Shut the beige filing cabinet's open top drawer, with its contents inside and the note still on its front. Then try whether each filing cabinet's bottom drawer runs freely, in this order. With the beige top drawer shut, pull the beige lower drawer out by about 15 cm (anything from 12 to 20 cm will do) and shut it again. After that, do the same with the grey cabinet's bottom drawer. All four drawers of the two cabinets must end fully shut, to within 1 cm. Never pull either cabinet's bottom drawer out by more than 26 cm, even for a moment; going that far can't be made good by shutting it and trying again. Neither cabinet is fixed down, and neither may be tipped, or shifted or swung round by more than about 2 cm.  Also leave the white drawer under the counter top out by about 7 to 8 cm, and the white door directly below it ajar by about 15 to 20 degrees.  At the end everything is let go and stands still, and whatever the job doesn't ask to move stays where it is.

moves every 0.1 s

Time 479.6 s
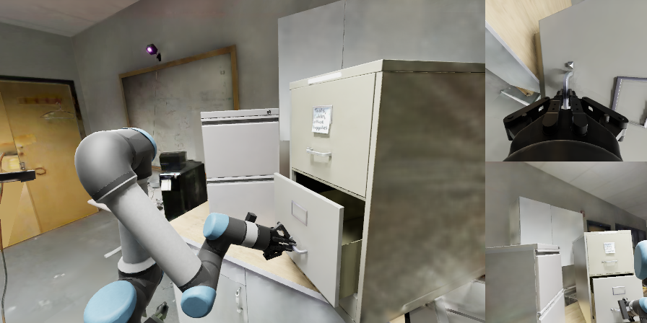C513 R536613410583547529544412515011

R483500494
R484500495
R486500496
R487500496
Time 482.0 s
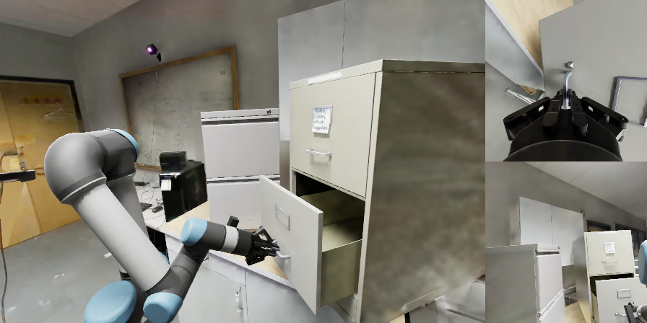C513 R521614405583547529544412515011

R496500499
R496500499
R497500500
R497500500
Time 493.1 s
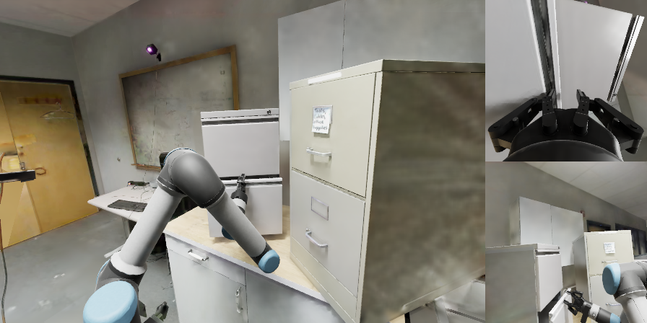C513 R497580496517464592502407464047

R499495482
R499495483
R499495483
R499495482
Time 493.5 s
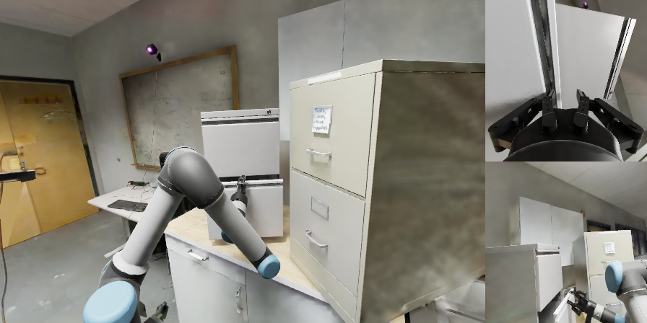C513 R497580490517464592502407464047

R499495482
R499495483
R499495484
R499495484
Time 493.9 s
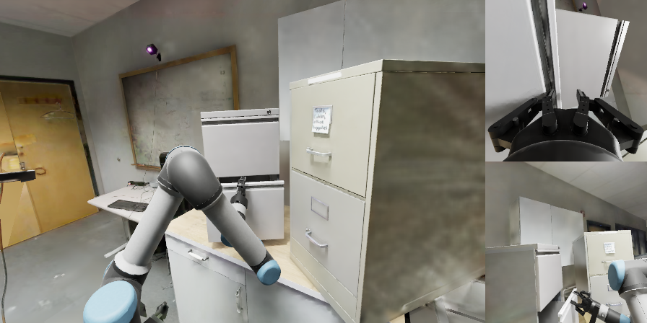C513 R497580484517464592502407464047

R499495485
R499495486
R499495488
R499495492
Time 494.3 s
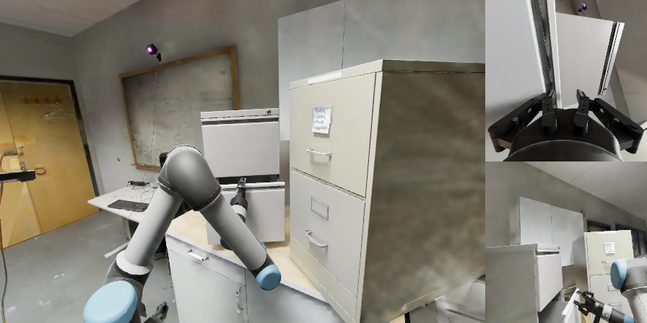C513 R497580480517464592502407464047

R499495492
R499495492
R499495490
R499495491
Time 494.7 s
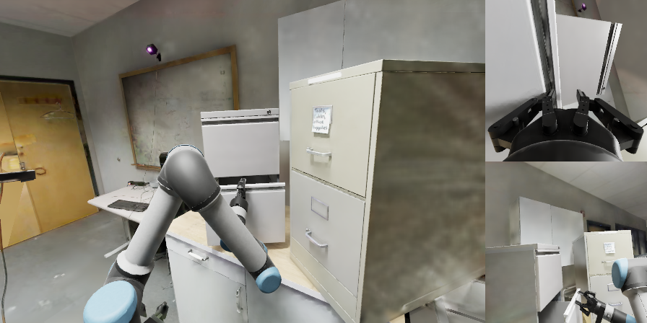C513 R497580478517464592502407464047

R499495492
R499495493
R499495494
R499495493
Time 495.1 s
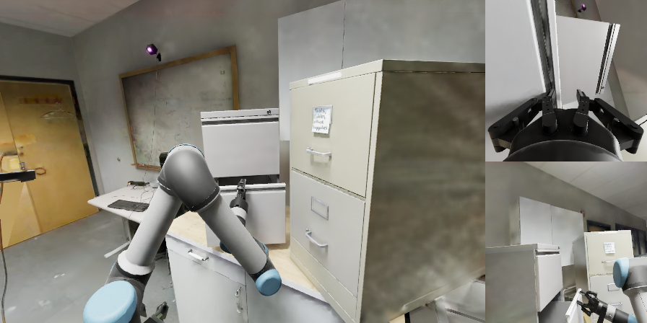C513 R497580476517464592502407464047

R499495494
R499495494
R499495495
R499495496
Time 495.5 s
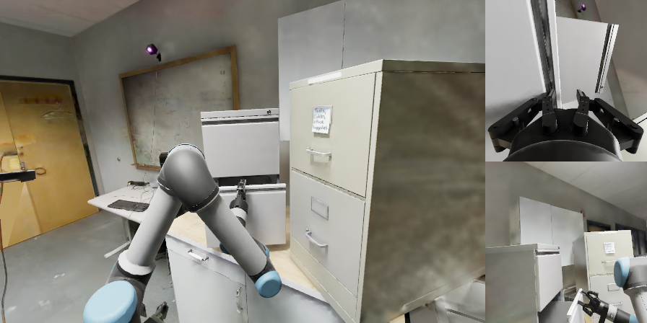C513 R497580474517464592502407464047

R499496498
R499497499
R499498498
R499499499
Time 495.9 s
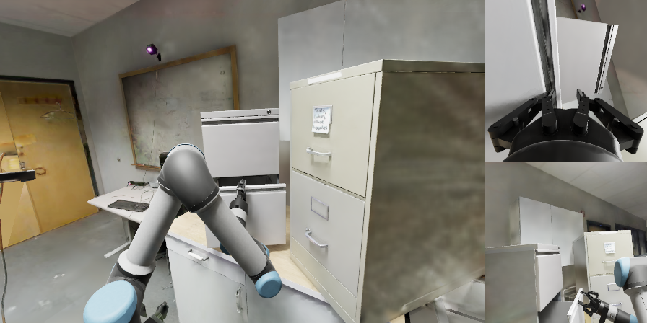C513 R497580474517464592501407464047

R499500499
R499501500
R500502499
R500503499
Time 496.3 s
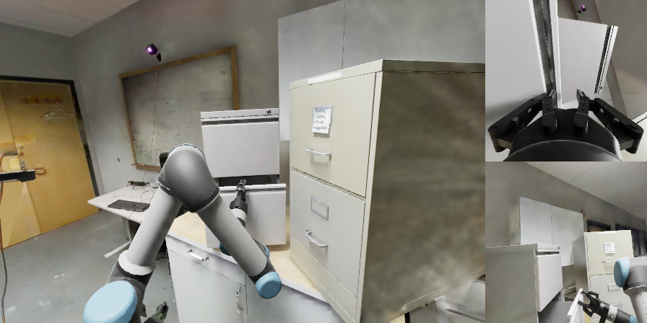C513 R496580474517464592501407463046

R500503499
R500503500
R501502500
hold
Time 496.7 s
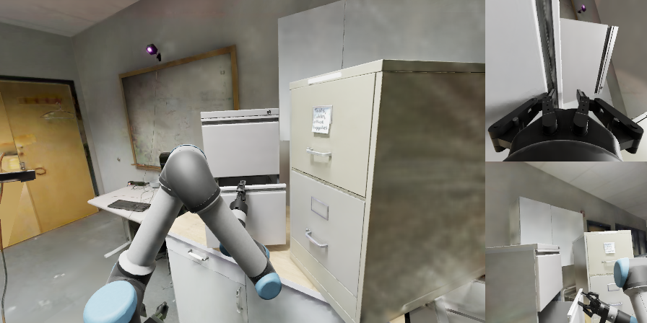C513 R496581474517464592500407463046

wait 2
R500501501
R500501503
R500500505
R500500507
R500501509
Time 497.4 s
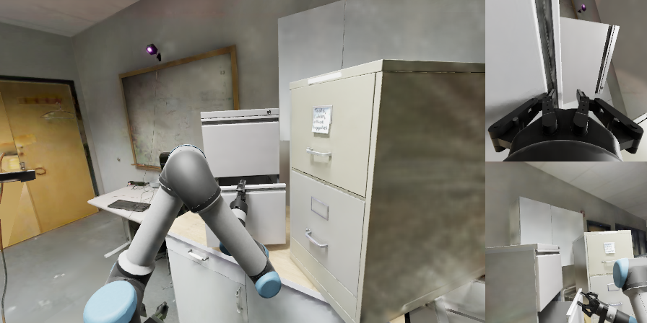C513 R496581475517464592500407463046

R500501511
R500501514
R500501516
R500501517
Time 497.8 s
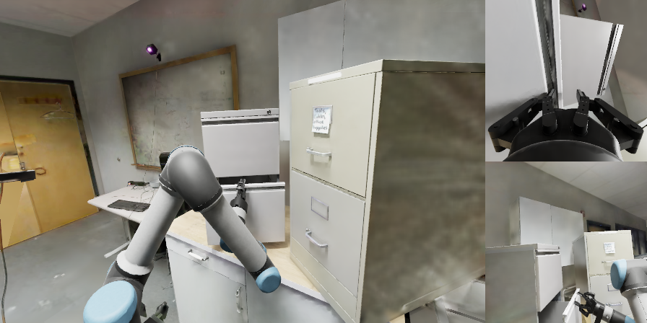C513 R496581480517463592500407463046

R500501517
R500501518
R500501518
R500501516
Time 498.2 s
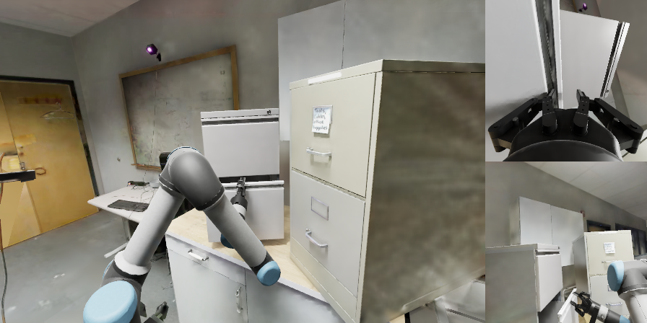C513 R496581486517463592500407463046

R501501515
R501501516
R500501518
R500501518
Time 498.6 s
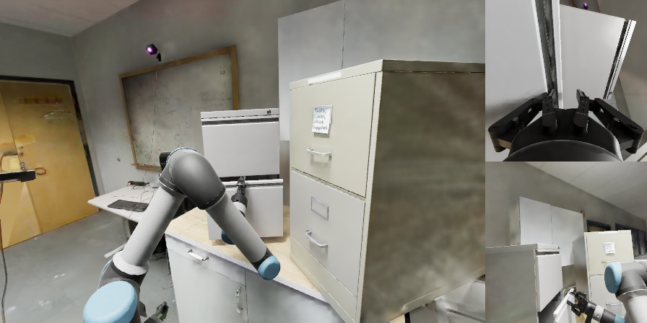C513 R496581492517463592500407463046

R500501518
R500501518
R500501515
R500501515
